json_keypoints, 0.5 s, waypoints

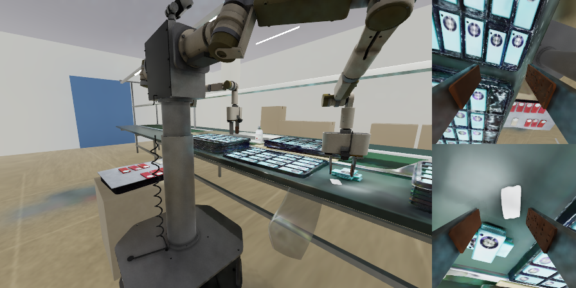R 463 -575 40, 5 0 -100, -37 93 -2, 66. L 440 35 161, 0 -1 -100, -97 -25 0, 67. Camera -371 -762 283, 62 76 -18, 78 -63 0
{"right": {"points": [456.4, -574.7, 160.2, 478.9, -614.9, 41.3, 446.9, -534.6, 39.5]}, "left": {"points": [440.2, 36.1, 280.9, 398.2, 24.1, 161.0, 482.0, 45.9, 160.7]}}

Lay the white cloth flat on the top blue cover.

{"right": {"points": [453.6, -570.6, 159.9, 472.3, -608.5, 39.8, 434.8, -531.8, 40.1]}, "left": {"points": [440.4, 35.9, 280.8, 399.0, 24.2, 161.0, 481.5, 45.6, 160.7]}}
